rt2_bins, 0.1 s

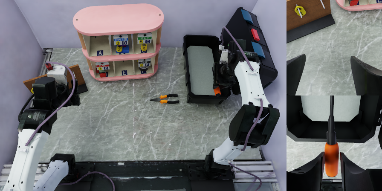R 341 -348 183, 36 1 -93, -5 -100 -3, 24. L 263 295 247, 84 0 -54, -2 -100 -2, 76. Camera -185 13 961, 52 -3 -85, -2 -100 2

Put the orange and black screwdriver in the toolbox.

0 142 129 118 127 129 128 255 125 136 128 127 127 134 31
